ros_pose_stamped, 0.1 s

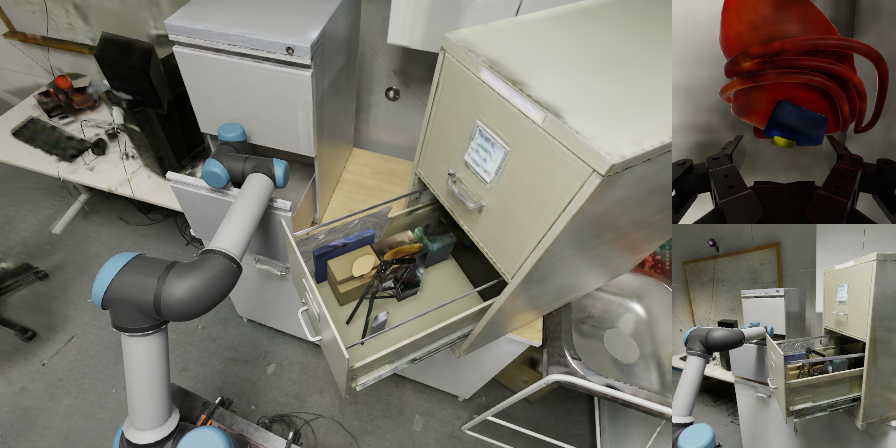R 658 278 147, -8 -4 -100, -99 -9 9, 68. Camera 19 -301 1102, 57 23 -79, 39 -92 1
pose: {position: {x: 0.6575, y: 0.2777, z: 0.1471}, orientation: {x: 0.737, y: -0.674, z: -0.015, w: 0.044}}
gripper: {position: 0.0682}

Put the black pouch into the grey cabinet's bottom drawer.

pose: {position: {x: 0.6539, y: 0.2833, z: 0.1909}, orientation: {x: 0.737, y: -0.675, z: 0.001, w: 0.029}}
